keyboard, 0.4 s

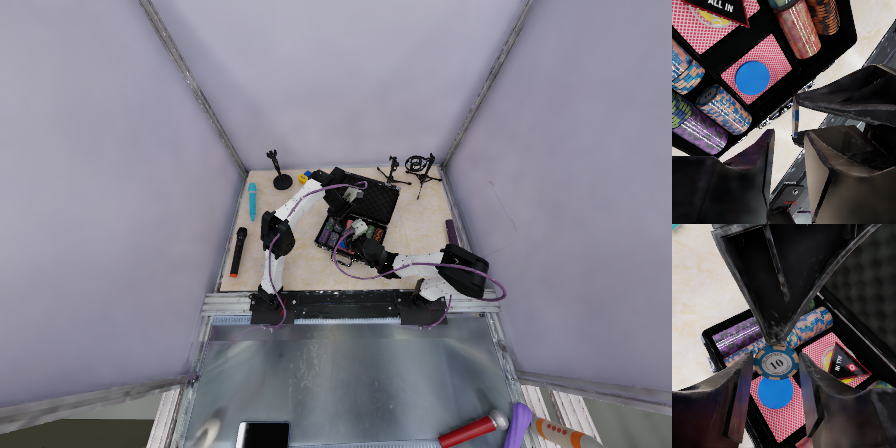R 10 831 418, -55 15 82, 83 -1 56, 38. L -6 814 449, 46 86 -21, 53 -46 -72, 27. Camera 978, -4 87 49, 100 4 0

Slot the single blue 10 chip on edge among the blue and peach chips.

R> x6 L> d2 f8 s3 x1
